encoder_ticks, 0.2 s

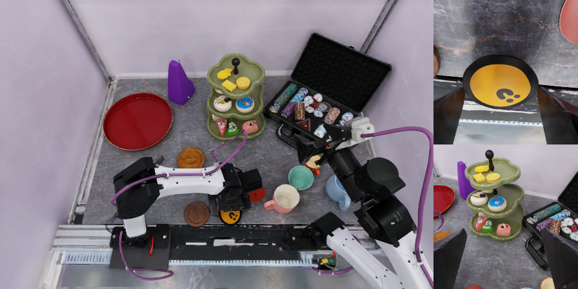R joints 30 26 52 -24 8 2, 200 -214 378, 93 37 4, 37 -93 -4, 87. L joints -72 104 70 -55 -6 -81, 85 -5 49, 10 1 -99, 16 -99 1, 81. Camera -163 5 954, 49 4 -87, 2 -100 -3
2385,2338,2639,1778,2142,2076,87,1230,3230,2842,1427,1976,1125,81

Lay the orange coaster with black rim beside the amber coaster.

2385,2338,2639,1778,2142,2076,87,1227,3236,2844,1429,1985,1123,71
